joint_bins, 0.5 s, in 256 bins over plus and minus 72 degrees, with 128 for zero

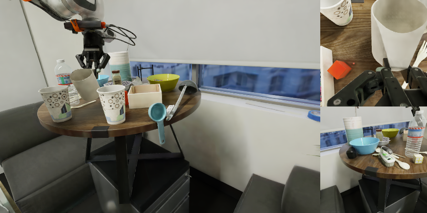R joints -8 -1 16 -108 -11 83 -23, 443 12 130, -38 -25 -89, -55 83 0, 23. Camera 72 -587 246, 74 55 -37, 58 -81 -5

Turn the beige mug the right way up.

134 151 126 135 117 115 135 1
